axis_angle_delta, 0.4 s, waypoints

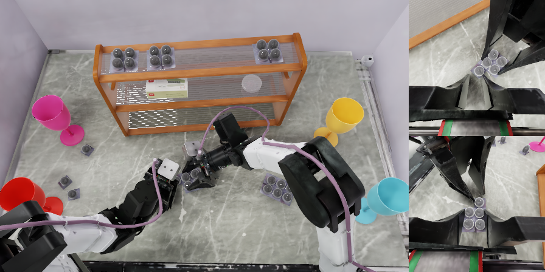R 268 51 27, -34 87 -35, 94 35 -2, 50. L 257 102 19, 77 -39 -50, -46 -89 -2, 35. Camera -4 -7 852, 44 1 -90, 2 -100 -1

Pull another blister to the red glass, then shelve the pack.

right position: -0.1 0.1 0.1; rotation: 0.27 0.36 0.89 0.9; gripper: 4.4
left position: 0.4 -1.0 0.9; rotation: -0.54 -0.40 -0.74 3.2; gripper: 3.5
